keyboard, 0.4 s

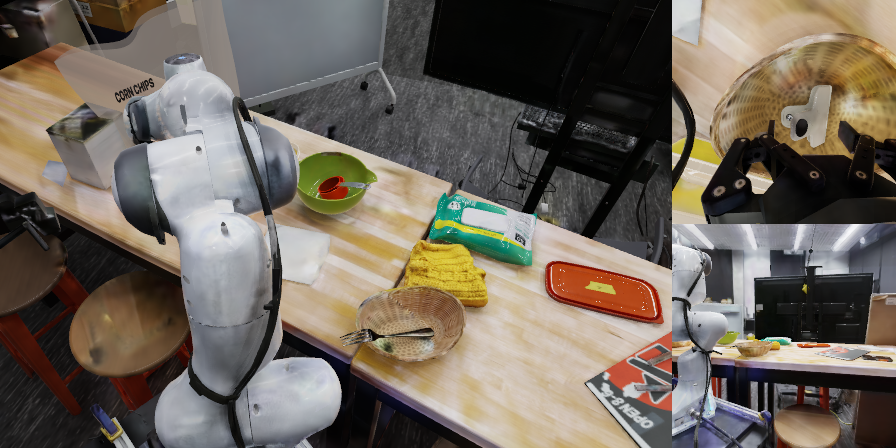R -295 780 867, 0 100 1, -99 0 -12, 80. Camera 828, 1 72 69, 100 -2 0

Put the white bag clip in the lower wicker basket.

> r26 x1
